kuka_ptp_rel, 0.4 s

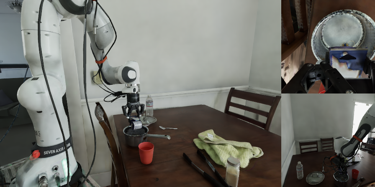R joints -28 3 32 -146 -12 143 122, 428 15 144, -10 -10 -99, 95 -30 -6, 55. Camera -137 -623 498, 68 70 -22, 71 -71 -3

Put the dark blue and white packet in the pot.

PTP_REL {A1 -0.13, A2 -0.13, A3 0.18, A4 -0.14, A5 0.06, A6 0.04, A7 -0.04}
GRIP(15.5)
